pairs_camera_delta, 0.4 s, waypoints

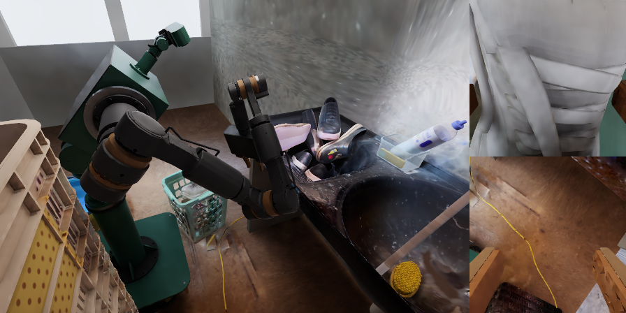R 69 32 780, 26 72 64, 81 20 -55, 43. L -213 145 1336, 41 73 55, 63 21 -75, 65. Camera 499, 0 -83 -57

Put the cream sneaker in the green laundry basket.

R: position x=+0 y=+0 z=+0 grip=+1 | L: position x=-3 y=+86 z=+62 rotation rx=+0.4 ry=-0.2 rz=+0.3 grip=-41
